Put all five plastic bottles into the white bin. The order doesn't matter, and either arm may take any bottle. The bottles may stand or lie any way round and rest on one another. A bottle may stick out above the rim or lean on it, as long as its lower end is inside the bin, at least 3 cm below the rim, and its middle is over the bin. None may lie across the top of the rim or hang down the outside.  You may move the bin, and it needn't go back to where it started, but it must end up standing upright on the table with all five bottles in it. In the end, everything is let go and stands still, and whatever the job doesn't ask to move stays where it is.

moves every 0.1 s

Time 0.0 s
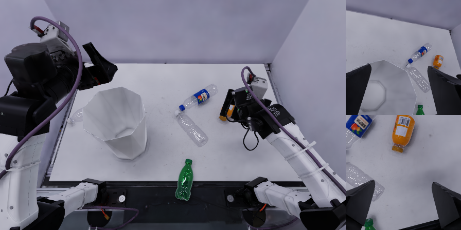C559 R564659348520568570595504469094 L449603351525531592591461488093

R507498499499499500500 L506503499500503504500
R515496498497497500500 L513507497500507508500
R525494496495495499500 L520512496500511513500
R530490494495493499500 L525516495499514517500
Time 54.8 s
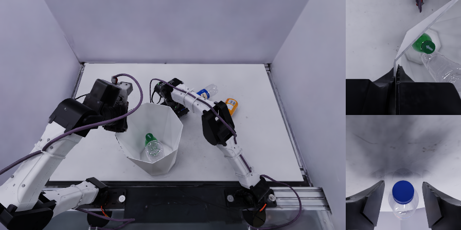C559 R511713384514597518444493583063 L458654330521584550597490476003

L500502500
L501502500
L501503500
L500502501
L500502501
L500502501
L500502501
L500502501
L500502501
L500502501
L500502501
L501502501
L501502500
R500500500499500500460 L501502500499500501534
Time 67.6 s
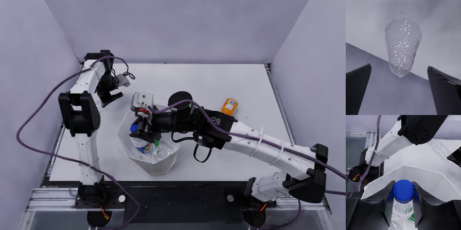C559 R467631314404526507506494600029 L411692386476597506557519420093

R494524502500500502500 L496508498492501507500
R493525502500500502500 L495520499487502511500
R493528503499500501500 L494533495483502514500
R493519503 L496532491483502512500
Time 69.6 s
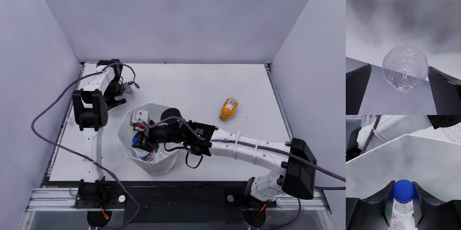C559 R464655315405532506505498600029 L409707389464593496553516417093

R499498501 L498511492495500502500
R499498501 L498507495496500502500
L499502496
L499498499
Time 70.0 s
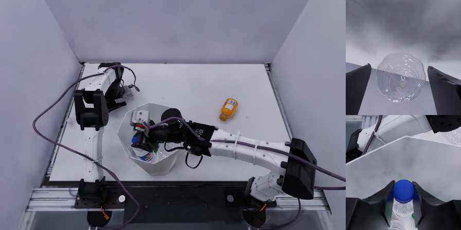C559 R463654316405531506505497600029 L408710388463593492552514416093

L500496499
L501497499
L501497500
L501497500
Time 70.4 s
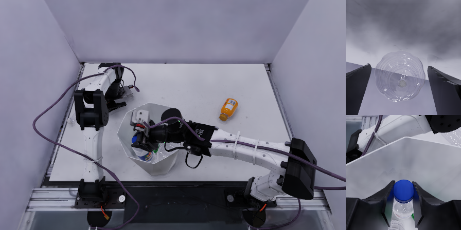C559 R463654316405531506505497600029 L408710387462592492552513416093

L500497501
L501498502
L501498502
L501498502
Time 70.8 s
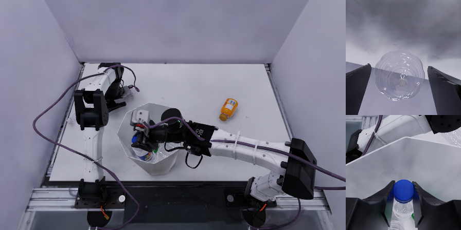C559 R463654316405531506505497600029 L408710387462592491552513416093

L500498502
L500499502
hold
hold
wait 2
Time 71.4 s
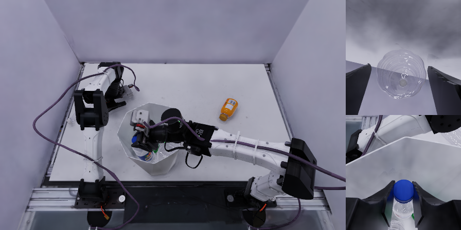C559 R463654316405531506505497600029 L408709388462592492552514416093

R500501500499500499520 L500501499500500500460
R500501500499500499520 L500501499500500500460
R500501500500500499516 L500501499500500500460
L500501499500500500460
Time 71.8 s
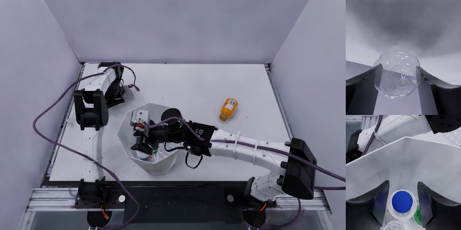C559 R463654316405531506505497600048 L408709388462592492552514416056

L500500499500500500460
L500501499500500500460
L500501499500500500460
hold
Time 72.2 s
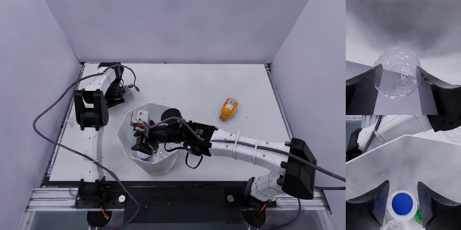C559 R463655315405531506505498600048 L408709388462592492552514416056

hold
R504488508501504502500 L500485499
R509477516502509503500 L499469499501500498490
R519462525502516505500 L503449497505499492490
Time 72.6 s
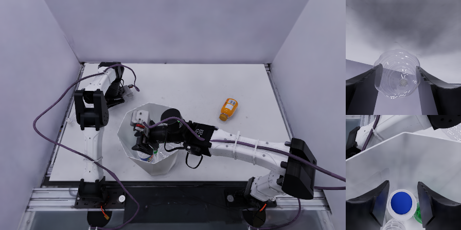C559 R464655316406533508508498600048 L408708387462592492552514416056

R528447531502521508500 L508431497510498487490
R532440532503521510500 L511425494513498484490
R531442530503520510500 L513423493515498483490
R527453526502518509500 L515431492515499483490
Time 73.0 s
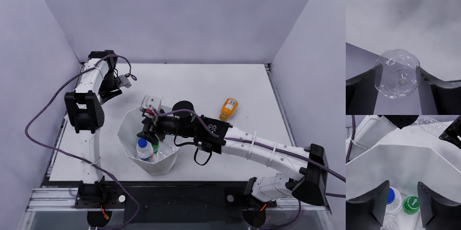C559 R471643324407527525525496597048 L411690387474596501556516418056

R525465523501516506500 L519441491514500483490
R526471523500516505500 L521447491513500483490
R527468522501516506500 L522450491513500483490
R529465522502516507523 L524450490513499483490
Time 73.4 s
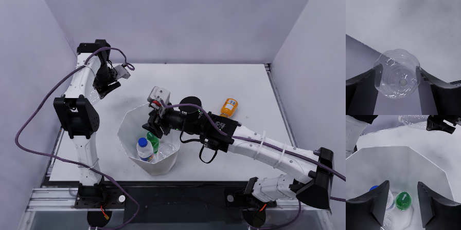C559 R476639329410526535536497593048 L416678385485598512558518420056

R530463522502516508523 L526449490514499483490
R530464522502516508517 L527448490515499483490
R530467522502516507500 L529447490516500483490
R530470522502516507500 L531446490516500483490
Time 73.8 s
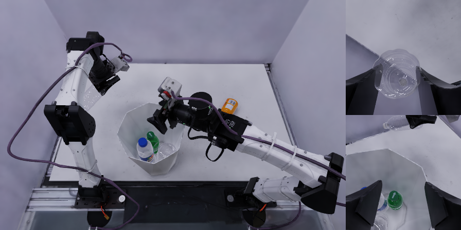C559 R483633335415523548549498587071 L422664381499597524562519424056

R530472522501516506500 L532448490516500483490
R532473523501517506500 L534449490516501483490
R533474523501517506500 L536449491516501483490
R533476522502517506500 L535448491517501483490
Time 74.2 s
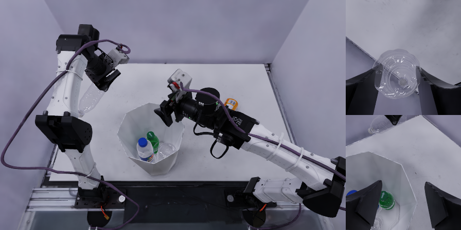C559 R490631342422522559560499580071 L430653377510593534565520427056

R534479522502518506500 L535447492517501483490
R534481521502518506500 L535445492518501483490
R534485522501518505500 L535444494519502483490
R535491521500518504500 L535442494520502482490
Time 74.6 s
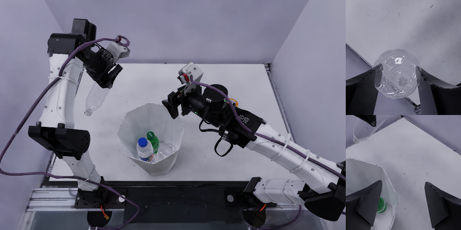C559 R497628347430519569570500572071 L437643374519588543568519429056

R535497521500518503500 L535441494521502482490
R535501519500518503500 L534440494521502482490
R535505518500518503500 L535439493521502482490
R535510518499518502500 L535439493520503482490
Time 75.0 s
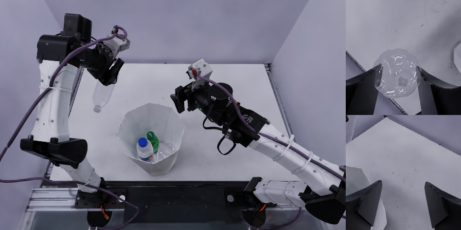C559 R506629353442520579581500559071 L446630369531578555571520432056

R534509518500518503500 L534439494520503482490
R533510517500518503500 L533438493521503481490
R533510515501518504500 L533438491521503481490
R532509515502517504500 L532437489521503481490
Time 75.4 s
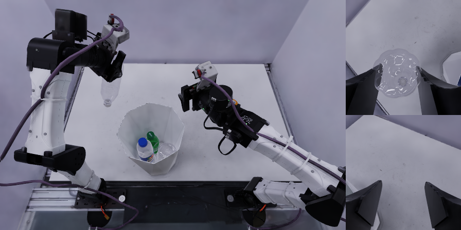C559 R513635357453523585587500548071 L452620367539567563573519435056

R531509514502518504500 L533439488519504481490
R530510513503518504500 L533442488518504481490
R529511511503518504500 L532443489517504481490
R529515511503518504500 L532440486518504480490
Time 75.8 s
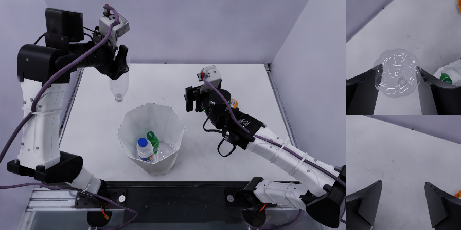C559 R520642361466525591594500535071 L462607362549552570575516436056

R530515511503519505500 L531439482518504480490
R529513510503518505500 L529440481518503481490
R531517509503520505500 L528445479516503481490
R533521509503522504500 L527449479515502481490
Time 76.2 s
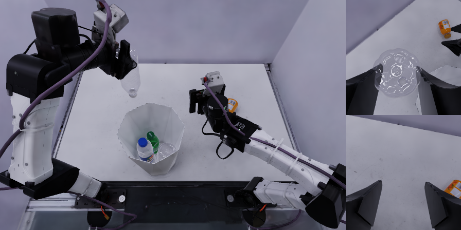C559 R526650363480525595598500521071 L471596354559536572574511434056

R534527508503524503500 L527456477512502481490
R535530508503525503500 L527459473511502480490
R534533508502525503500 L525465469508503480490
R534535507502525502500 L523470467506503480490
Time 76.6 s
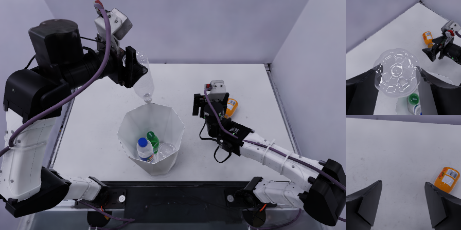C559 R533659364496526597600499505071 L479592345566528570572504431056

R535535506502525502500 L521475467505502481490
R536535505503525502500 L521479467504502481490
R537535503503525502500 L519482472503502482490
R537535502504525502500 L516482476502501483490
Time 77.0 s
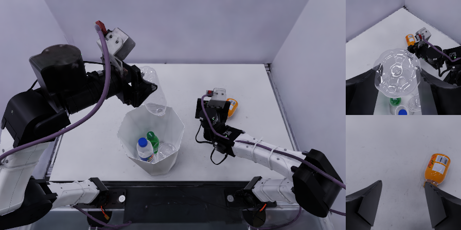C559 R541673365517527595599497483071 L486593330573522565567493426056

R537534500504525502500 L509478489504499486490
R536533500504524501500 L506476498505498488490
R530522499505519501500 L503476505505497490490
R528518498505517501500 L502478506505498492490
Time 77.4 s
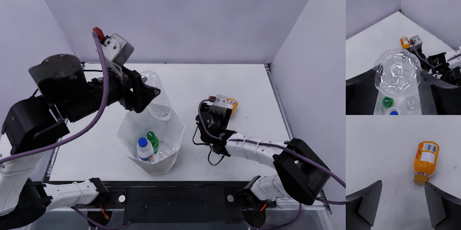C559 R548682365532527591595495468071 L488593327574518565567489427056

R526515497505516501500 L502479504505499493490
R526516497504515501500 L502480503505499494490
R524517497503514500500 L502481503505499494490
R523515496503512500500 L502484502504500495490
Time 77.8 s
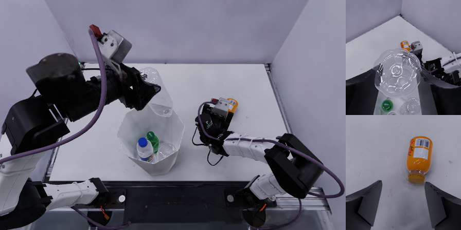C559 R552687365540526588591497459071 L488591328573515566568489427056

R521511496503511499500 L501487501503500497490
R520510495503510499500 L501492500
R519509495502510499500 L500495499
R519509495502509499500
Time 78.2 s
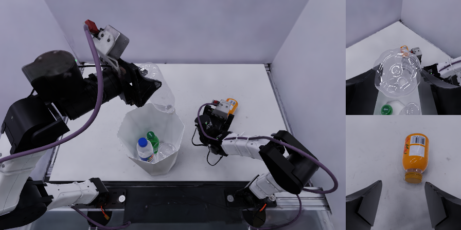C559 R554690365545525586589498454071 L489587329574511567568488427056

R519509495502509498500
R518508495501508498500 L499502499
R516506495501508498500 L500503500
R515503495501507498500 L500503500
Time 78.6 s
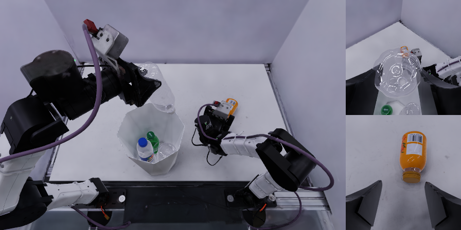C559 R555692365547525585588498452071 L488587329574510567567488427056

R515502495501506498500 L500503499
R514502495501506497500 L500503499
R514503495501505497500 L499503500
R512503495500505497500 L499503500
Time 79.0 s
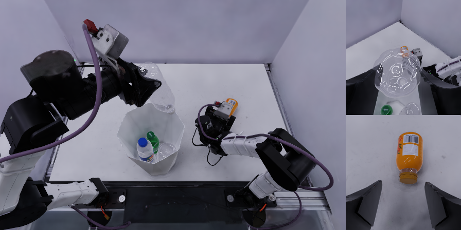C559 R557692365550524583586498449071 L488587329574510567567488427056

R508502496500503498500 L499503500
R504500499 L500502499
hold
hold
